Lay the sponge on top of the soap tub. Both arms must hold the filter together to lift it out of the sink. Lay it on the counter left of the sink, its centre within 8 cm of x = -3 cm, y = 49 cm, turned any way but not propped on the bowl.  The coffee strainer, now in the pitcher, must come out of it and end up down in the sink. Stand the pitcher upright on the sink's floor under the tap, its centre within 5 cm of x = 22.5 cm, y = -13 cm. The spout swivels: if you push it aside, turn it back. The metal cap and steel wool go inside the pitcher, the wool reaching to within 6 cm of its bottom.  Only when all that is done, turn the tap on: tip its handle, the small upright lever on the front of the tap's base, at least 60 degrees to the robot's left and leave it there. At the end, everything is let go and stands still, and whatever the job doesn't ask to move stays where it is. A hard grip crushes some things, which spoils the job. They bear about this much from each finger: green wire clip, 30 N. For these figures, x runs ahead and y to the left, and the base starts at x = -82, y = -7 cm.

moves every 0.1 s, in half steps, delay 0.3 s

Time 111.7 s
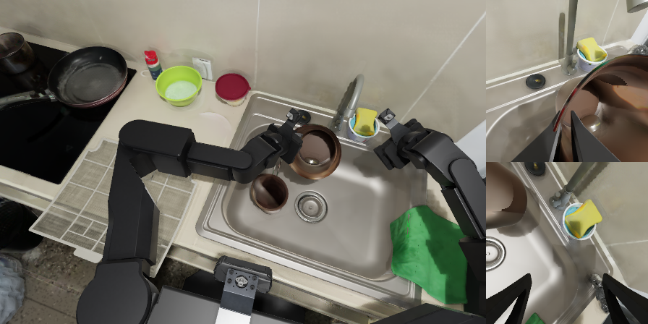C562 R597666353498580560573460555076e629636253 L540674361565550557569493428010e437646344

R572534507489480472500e496504516 L534500471471496516491
R570536507489482472500e496508517 L537498468470496514491
R553540505490478476500 L534502473470494514491
R545550499489476474500 L533508477471494516491
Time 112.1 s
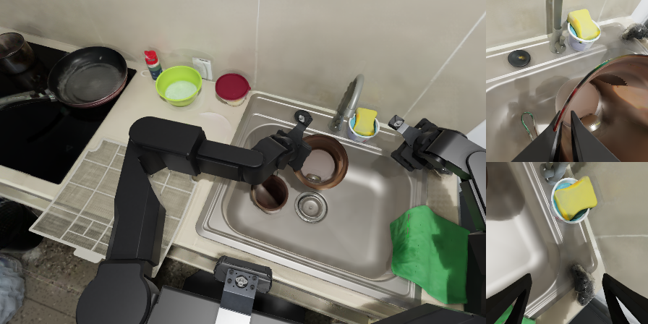C562 R611670354505582556558452565076e628635253 L544677354559566546570487430010e444643344

R542550494488480476500 L539526490477496514491
R539550490488480478500 L544544501480496511491
R530538495492486484500 L529546507484494508491e540530496
R525540492490488486500 L523560517491496506491e528544497
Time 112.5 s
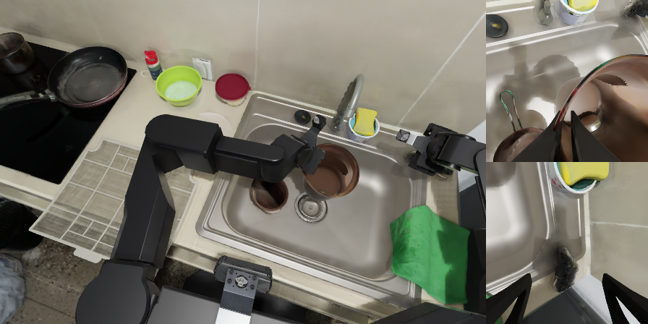C562 R623677352514583553533445577076e628636254 L550681347550581530573479435010e455642343

R531542492489484480500 L522572523495498503491
R526540489490486484500 L520564524497496505491
R513530493492494494500 L518564524
R503522495 L523568525
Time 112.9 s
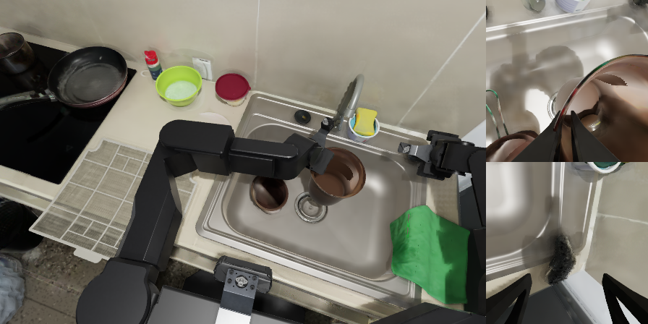C562 R630682352520583553516444582076e628637254 L556689349548584525575476438010e461646342

R503516495 L518566524
R501516496 L512572524
R501516496 L513572528
R503516495 L513576526
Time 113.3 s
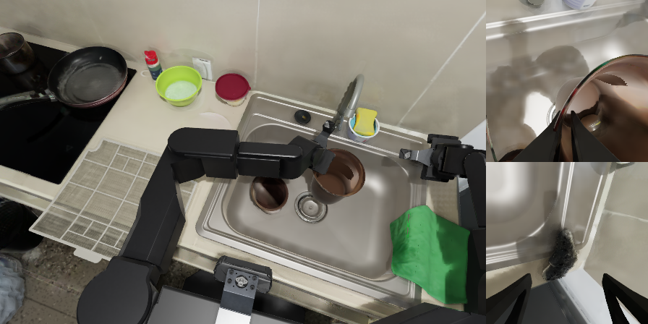C562 R632683351521583552512445583076e628637254 L560700354546585525576476439010e464653342

R501514496 L505556513499498504531
R502508500 L501526504499500504531e507520496
R502502500 L504506499500502502526
L505504497498500500506
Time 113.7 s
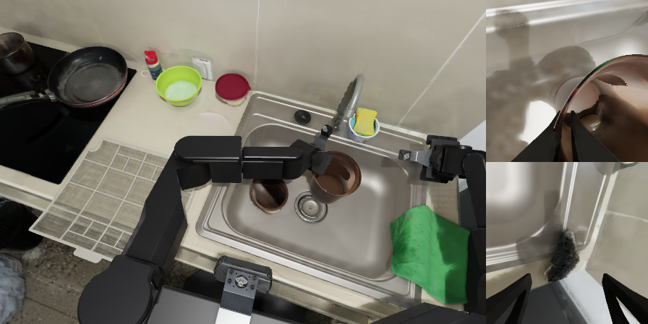C562 R632685351521584551512447584076e628637254 L561712358546585524576476440014e466659341

L503510495
L503510495
L503510495
L490488492
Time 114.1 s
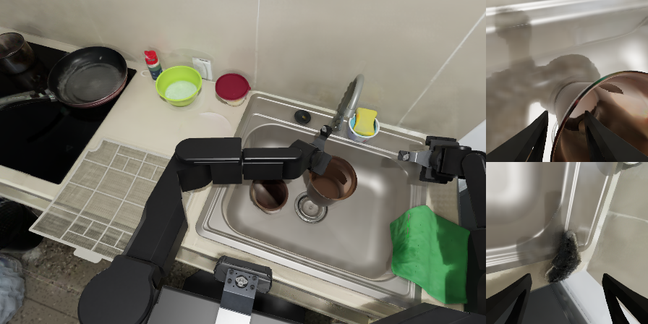C562 R632685351521584550512447584076e628637254 L561711359546585526576477439039e466661340

L478464487
L467440484
L458422482
L457420492505502497500
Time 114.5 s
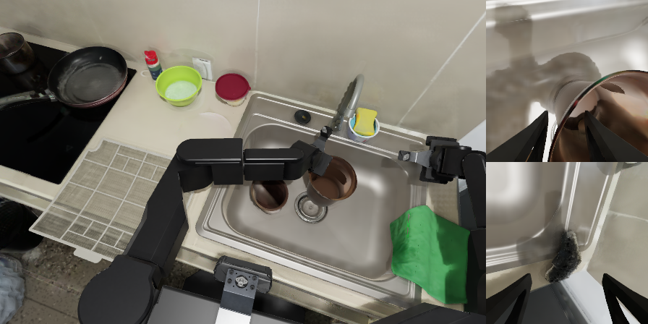C562 R632685350521584550512447584076e628637254 L561712357544586524577478440039e465660341

L451430487
L442440482
L432442484
L453456493
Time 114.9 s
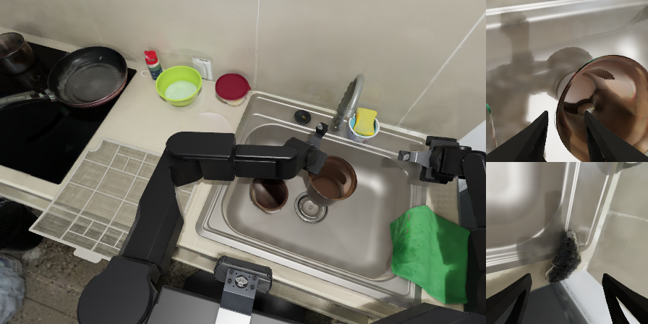C562 R632686350521584550512447584076e628637254 L554702355544586525577478440039e460655342

L450462490
L438468483
L418462485e418492502
L440466492e438494499
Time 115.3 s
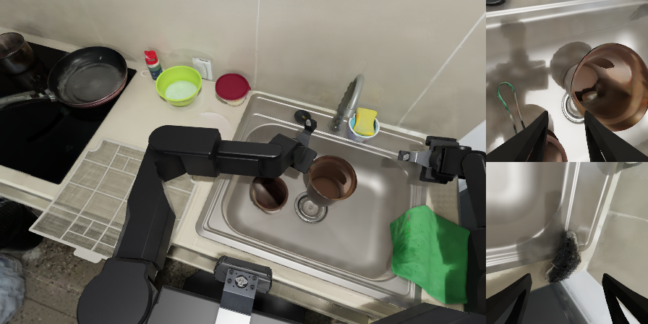C562 R632686351521584550512447584076e628637254 L545695352544586524577478440039e449651344

L445474487
L434482482
L414480484
L435484489
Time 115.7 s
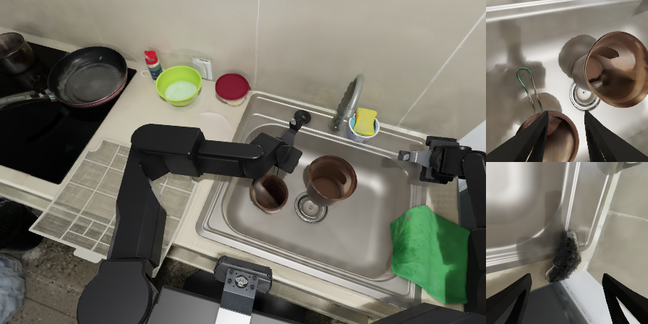C562 R632686350521584550512447584076e628637254 L534691350545586525577478440039e440650344

L442484482
L433484478
L417482482
L434484490
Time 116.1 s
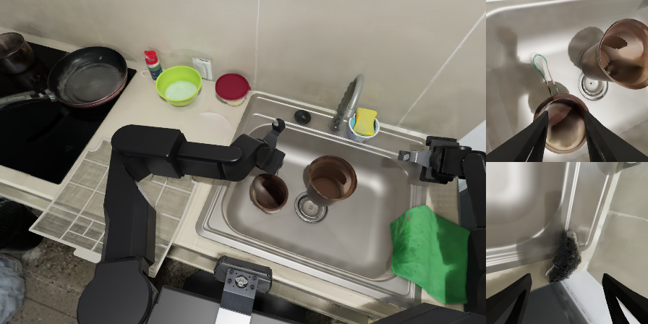C562 R632686351521584550512447584076e628637254 L522689348545586525576478439039e427650342

L451486486
L457486484
L453486487
L458488490e457504484
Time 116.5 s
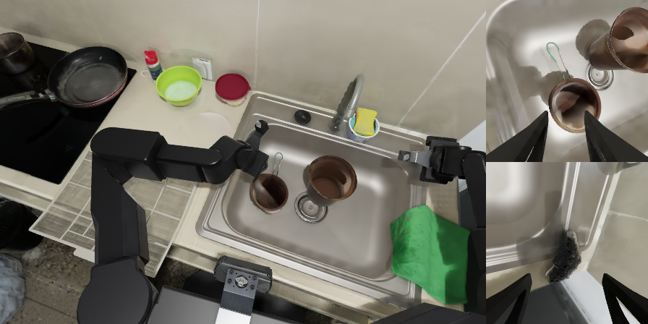C562 R632686350521584550512447584076e628637254 L511688346545586525577478440039e418649340

L468488487e464506486
L473492490
L475496490
L475494492
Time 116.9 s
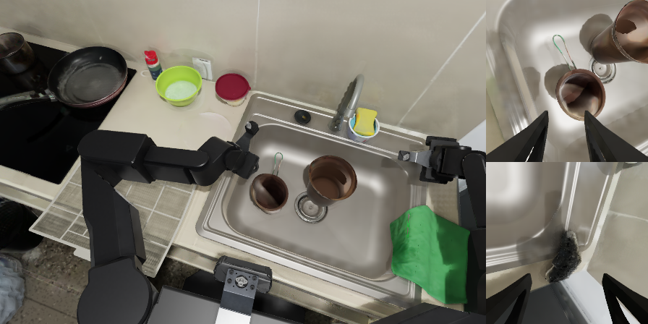C562 R632686350521584550512447584076e628637254 L504686345545586525576478440039e411649338

L475494492
L473494492
L478496493
L486496493
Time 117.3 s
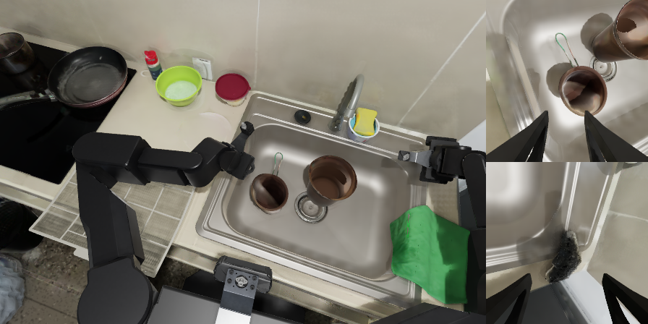C562 R632686350521584550512447584076e628637254 L502686344545586525576478439039e409649337

L490498492
L492496492
L492496492
L492496494
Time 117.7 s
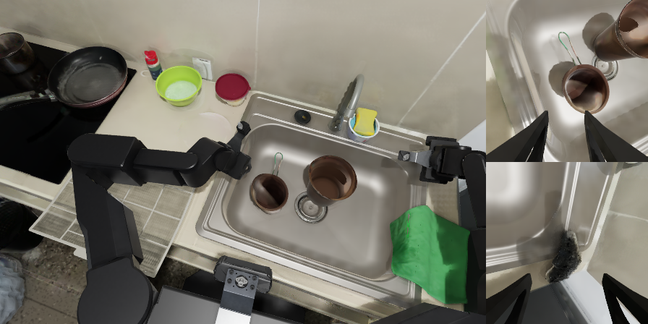C562 R632686350521584550512447584076e628637254 L500686344545586525576478439039e406649335

L491498496
L493498498
hold
hold
hold
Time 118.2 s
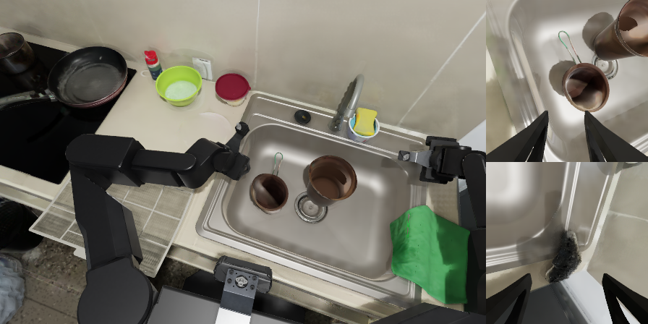C562 R632686350521584550512447584076e628637254 L499685343545585526576478439039e405649335

hold
B505496501
B508493501
B512490501
B514488501
B515487501
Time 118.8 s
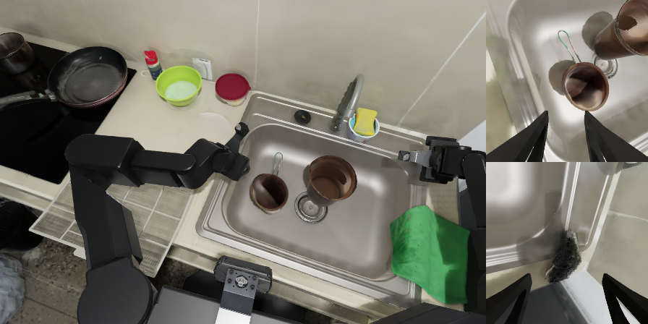C562 R632686351521584550512447584076e629637255 L499685343545585525576478439039e406649336

B515487500
B515487500
B515487501
B515487501
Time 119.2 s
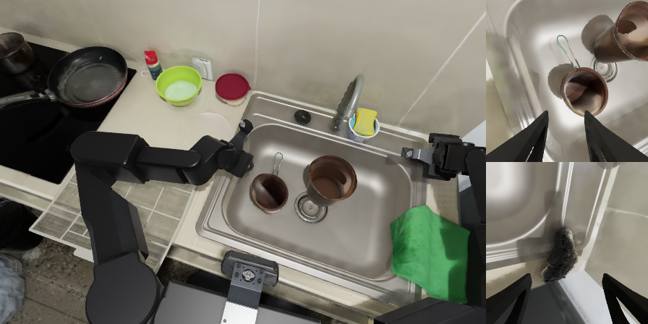C562 R636686354521584550512447584076e632637257 L502685346545585526576478439039e409649338

B515487501
B515487501
B516488501
B516488501
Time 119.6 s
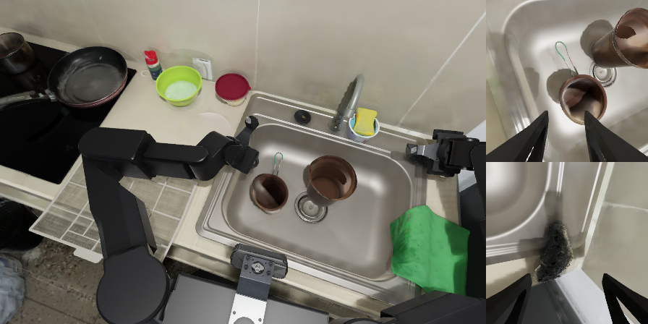C562 R639686357521584550512447584076e636637260 L506685349545585526576478439039e412649341

B516488501
B512490501
B508493501
B504496500
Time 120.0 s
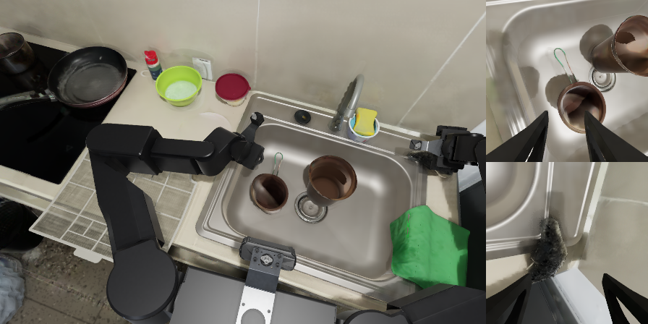C562 R643686360521584550512447584076e639637263 L510685352545585526576478439039e416649343

hold
hold
hold
R497506503494502493500
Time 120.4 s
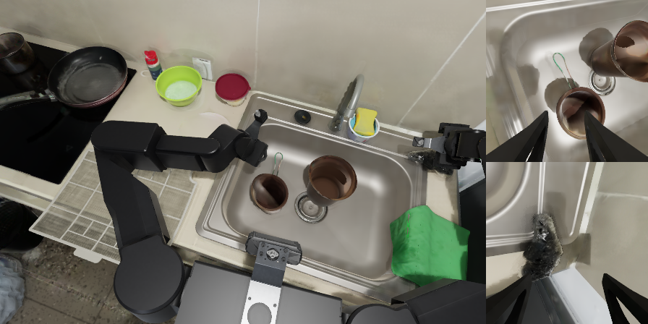C562 R644686361521584550512447584076e641637265 L511685353545585526576478439039e418649345

R495512503489504488500
R482520511482504486500
R475522516479506481500
R478522518476506479500
R481522515476506479500
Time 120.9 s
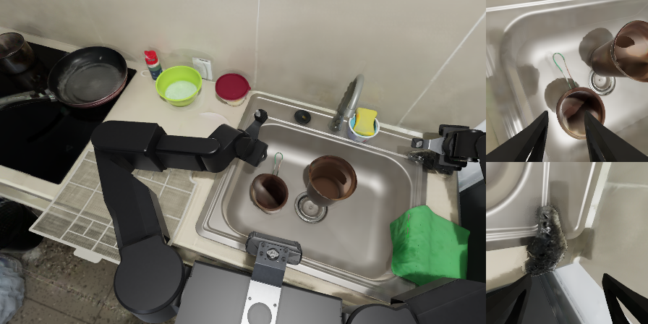C562 R645688360529586543511453587076e640637269 L511685353545585526576478439039e418649345

R485522514476510479500
R483520514476508477500
R483518516478508477500
R483516516478508479500
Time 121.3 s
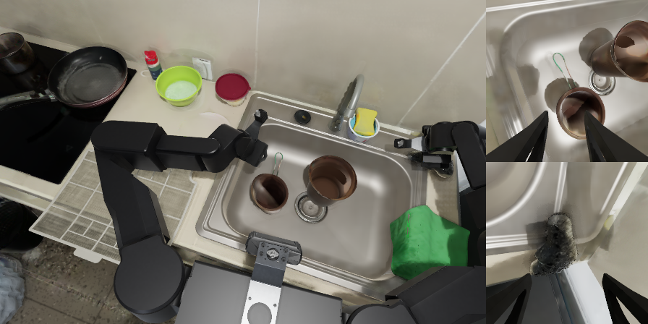C562 R642694361545586524511468594076e635637280 L511685353545585526576478439039e418649345

R498522515484506483500
R508530515491504488500e467492543
R518536506497504495500e481498525
R521534503497502495500
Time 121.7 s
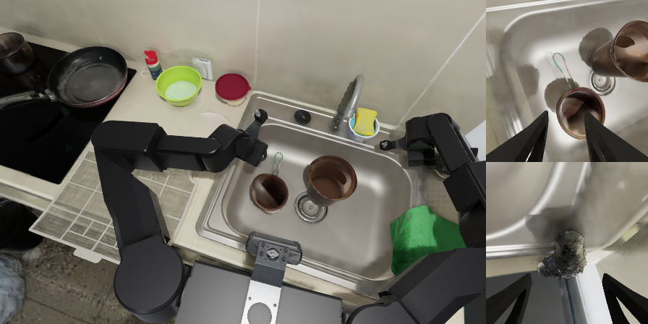C562 R640699363558581509512481597076e628637291 L511685353545585526576478439039e418649345

R510518508
R499520506
R494514508500498500485
R494506508502498500485
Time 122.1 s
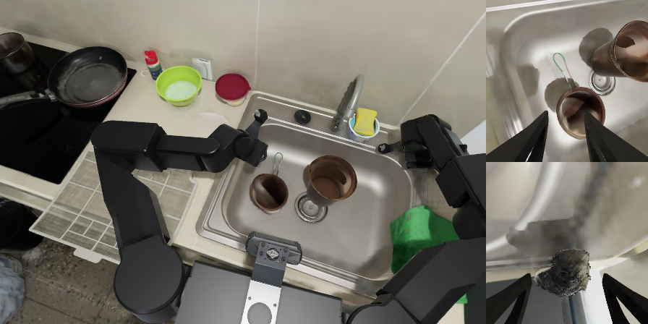C562 R644706363560580505514483598076e626637295 L511685353545585526576478439039e418649345

R494500508502498500460
R491500506500498500460
R493498506500498500460
R492498508500498502460
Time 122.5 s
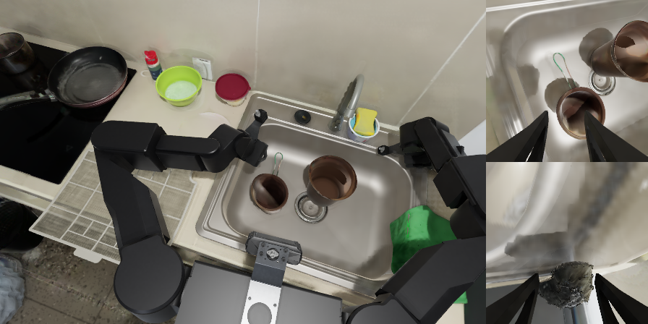C562 R644708363560580505514483598048e625639295 L511685353545585526576478439039e418649345

R492498508502498500460
R491480504
R490464500
R485436499
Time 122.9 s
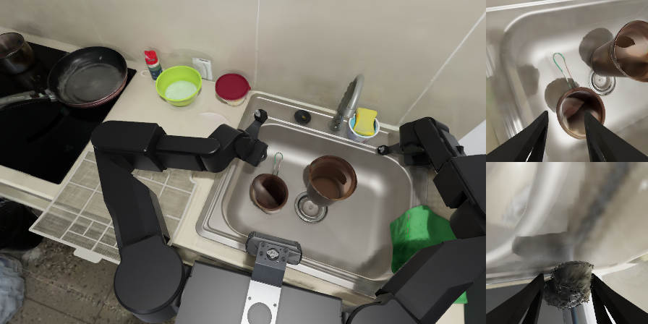C562 R644708364560580506513483598049e625638295 L511685353545585526576478439039e418649345

R490406500
R492396500
R498402492e492420483
R506444490e493442489
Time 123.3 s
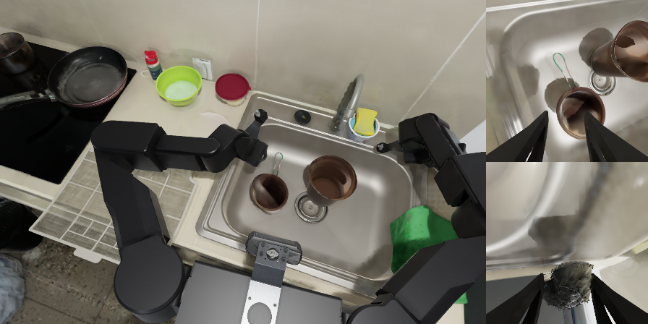C562 R641702364560580505513484598049e625635295 L511685353545585526576478439039e418649345

R513470493
R503500495
R502504493
R502502493
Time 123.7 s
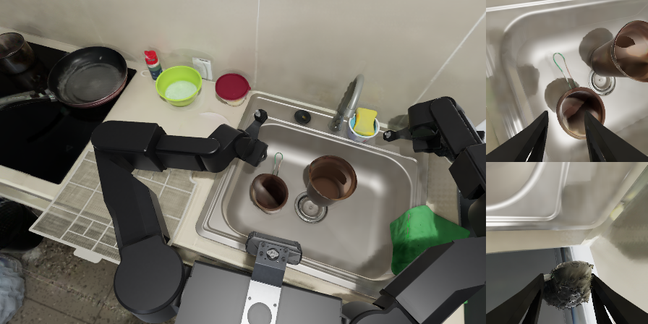C562 R639686364560580507512482598048e624624293 L511685353545585526576478439039e418649345

R503502495
R505502495
R505500495
R505500495
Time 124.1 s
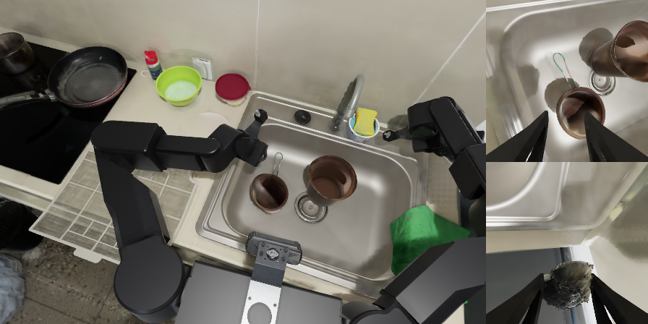C562 R639687363560579507512482598048e624624293 L511685353545585526576478439039e418649345

R505500497
hold
hold
hold
R475492492502502510490
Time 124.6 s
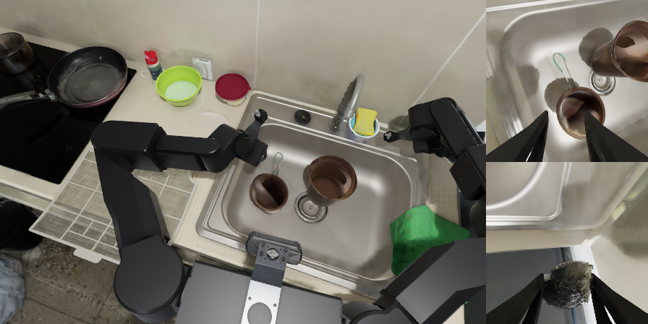C562 R640687363560579507512483598048e624624293 L511685353545585526576478439039e418649345

R451488483504502517490
R437478478507498519490
R429470480509498520490e500448473
R429472478507498519490e496446474
R457476484502496508490
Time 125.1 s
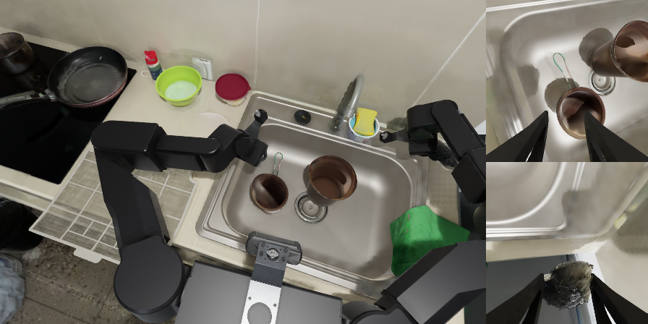C562 R632687360551586507517482597048e625622290 L511685353545585526576478439039e418649345

R453484485505496511490
R441484479507500519490
R428476474508498523490e505472470
R452476487507496513490e498472482
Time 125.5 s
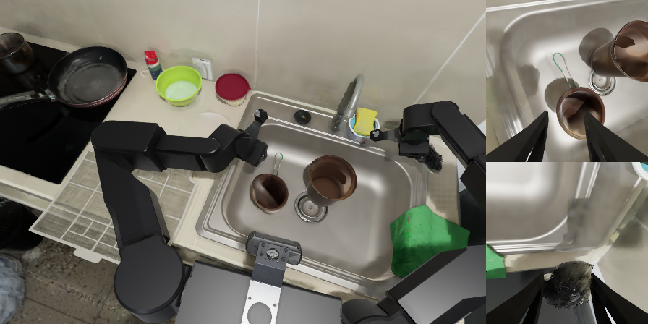C562 R621684357541591510520481596048e625615286 L511685353545585526576478439039e418649345

R452478487505496511490
R438486484505500519490
R425484479508498523490
R450482488508498515490
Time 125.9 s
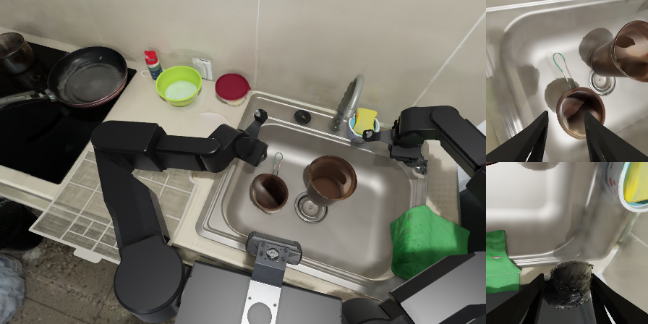C562 R610681353529595513523480595048e627613282 L511685353545585526576478439039e418649345

R446480491508496515490
R432482492509500520490
R419480487510498524490
R419484487509496527490
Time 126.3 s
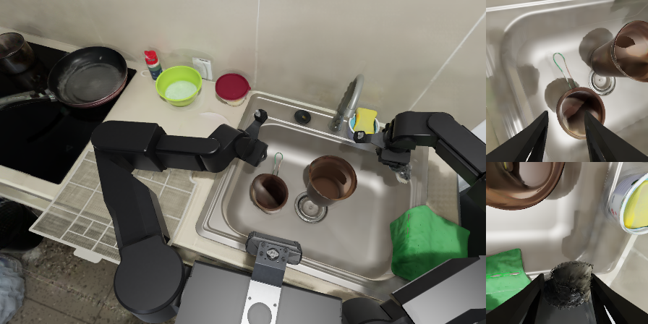C562 R599681350518597516527480594048e628612280 L511685353545585526576478439039e418649345

R419486489509498527490
R426490491508500525490
R423496490508496525490
R421502490506498525490
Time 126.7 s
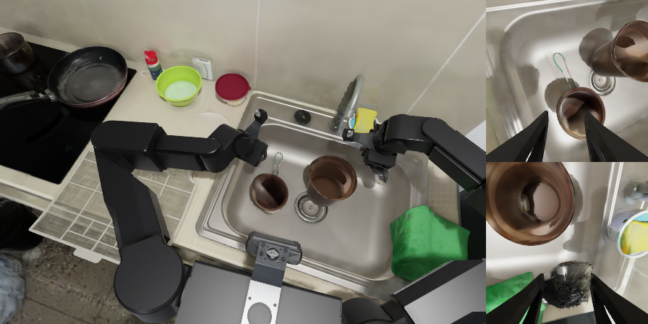C562 R584678349500597522532479592048e629613278 L511685353545585526576478439039e418649345

R425500490506498523490
R432520492505496521490
R435540495505496519490
R447548494503496514490
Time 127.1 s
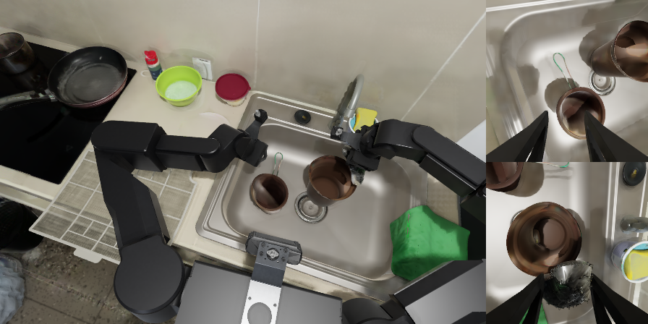C562 R570678348483595528537480591048e630616279 L511685353545585526576478439039e418649345

R467554498502496508490
R481560505
R487562505e498544527
R489562505e498546527
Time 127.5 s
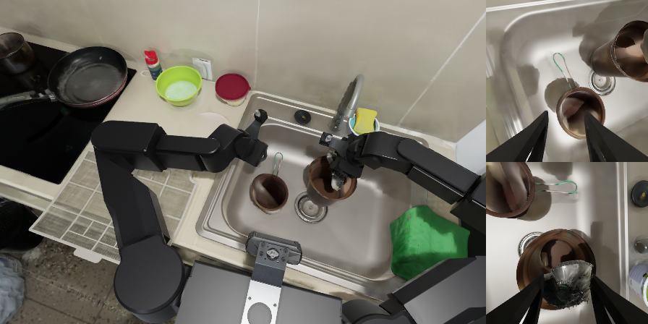C562 R563686347473591531539481590048e630622282 L511685353545585526576478439039e418649345

R487556507
R490546511
R490532511
R492528508
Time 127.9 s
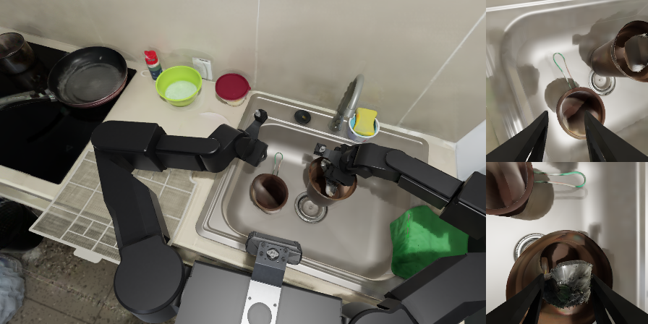C562 R562699347472591530539482590048e631629285 L511685353545585526576478439039e418649345

R492526508
R493526506
R491522506
R491518506
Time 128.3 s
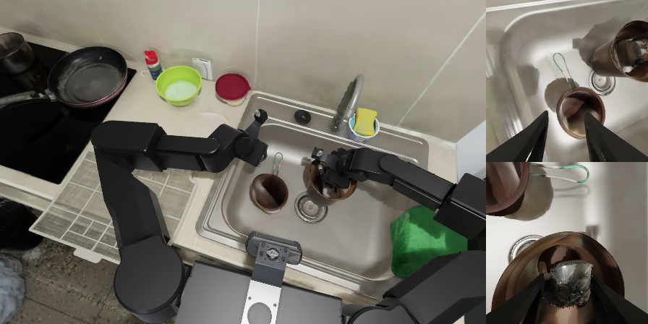C562 R562705348472591531539482590048e631632286 L511685353545585526576478439039e418649345

R491518506
R491518506
R493518506
R493516504
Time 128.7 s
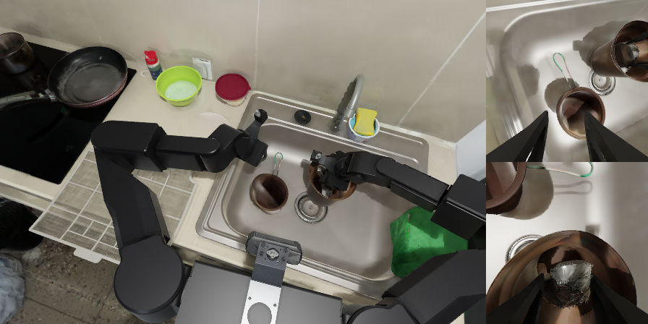C562 R562708348472591531539482590048e630634287 L511685353545585526576478439039e418649345

R492516502498498499515
R492516500498498499515
R494516499498498499513
R492506502
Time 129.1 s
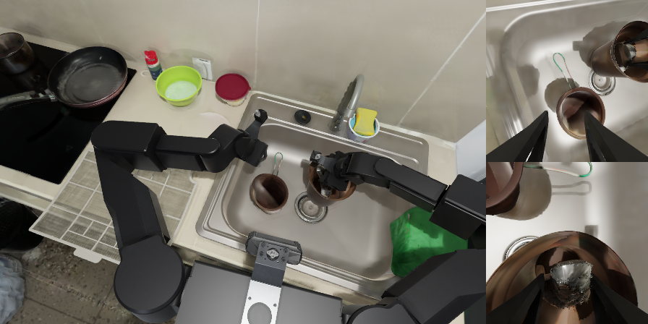C562 R562709349472590532539481590048e630635288 L511685353545585526576478439039e418649345

R493498506
R493498506
R493498506
R497498505
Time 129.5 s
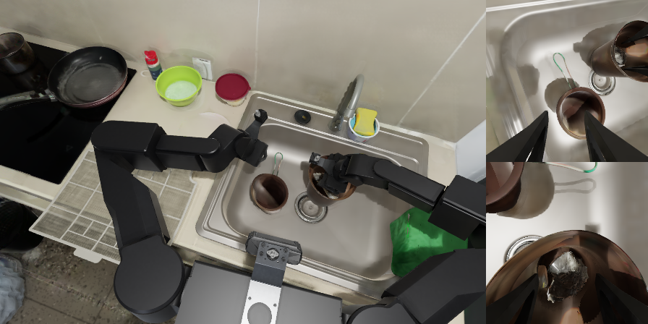C562 R561711348472591530539482590060e630636288 L511685353545585526576478439039e418649345

hold
hold
hold
hold
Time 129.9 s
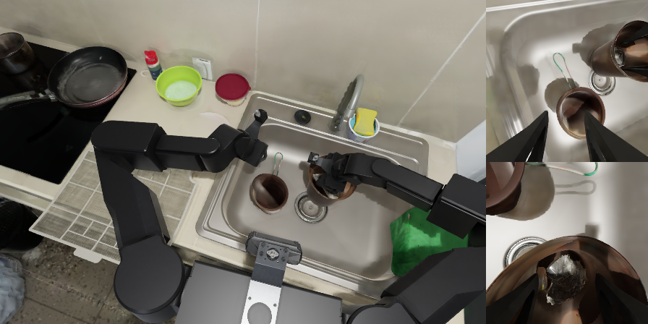C562 R561711349472591530538482591060e630635289 L511685353545585526576478439039e418649345

R498476499
R497456497
R499420494504502501460
R500394492508504500460
R516408490516514496460
R533434494523524492474
R536464487522526490492e526508455
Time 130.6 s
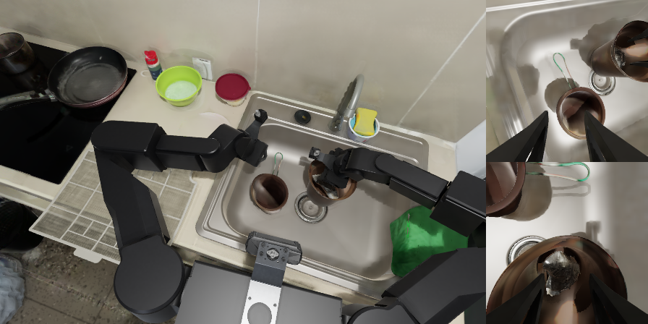C562 R561700348474591531539480590027e630631286 L511685353545585526576478439039e418649345

R532474486522526490500e522514464
R528478487523524494500
R529488485521524493500
R529494493518526491500
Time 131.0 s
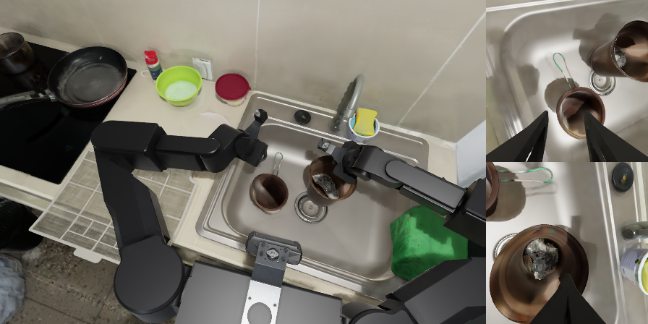C562 R568689351490585552554461575000e633628280 L511685353545585526576478439039e418649345

R524504498518526491500
R517512512518526491500
R505522521516522490500
R492528535514518490500
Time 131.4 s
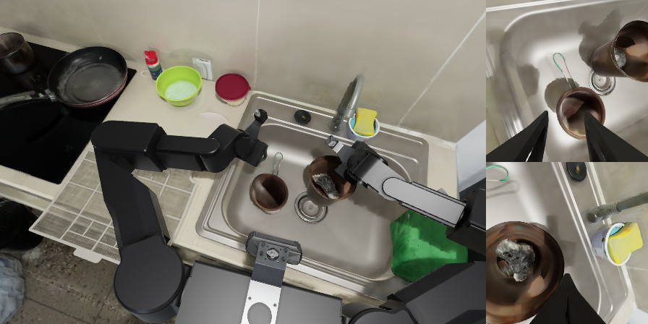C562 R576684353508574567565445553000e633630281 L511685353545585526576478439039e418649345

R493532539511518493500
R503528538511518493500
R503524530509514494500
R503522522505512495500
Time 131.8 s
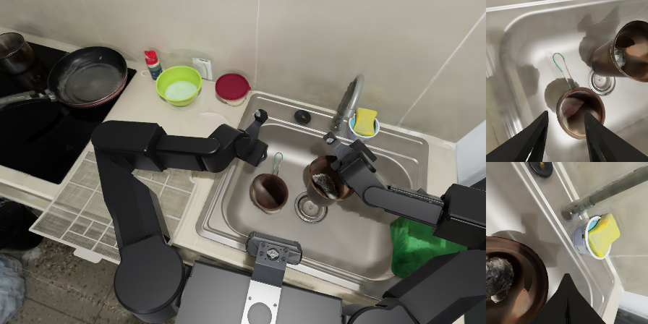C562 R576687360524563574568435534000e629633289 L511685353545585526576478439039e418649345

R502520518503510497500
R502516516501508498500
R503514512501508498500
R503512512503506497500
